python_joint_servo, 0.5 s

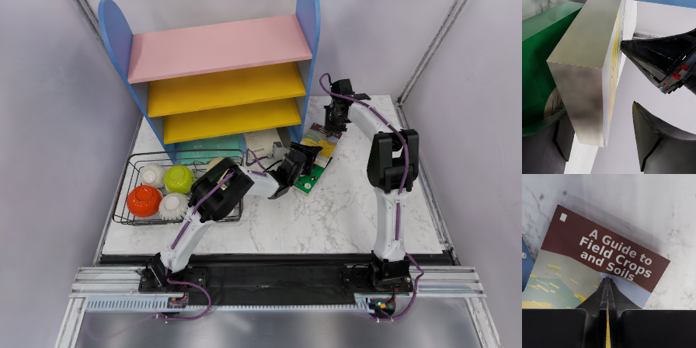R joints 8 134 113 -42 2 13, 529 -221 56, 46 5 -89, -6 -99 -9, 0. L joints -50 137 81 36 -19 -96, 426 -162 58, 82 -46 -34, 30 -16 94, 57. Camera -109 14 859, 50 3 -87, 0 -100 -3
right.servo_j([0.136, 2.337, 1.976, -0.736, 0.034, 0.227])
right.gripper.move(0.000)
left.servo_j([-0.869, 2.393, 1.412, 0.629, -0.333, -1.681])
left.gripper.move(0.057)

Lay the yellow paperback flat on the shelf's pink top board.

right.servo_j([0.143, 2.331, 1.954, -0.769, 0.009, 0.230])
left.servo_j([-0.857, 2.401, 1.428, 0.613, -0.350, -1.682])
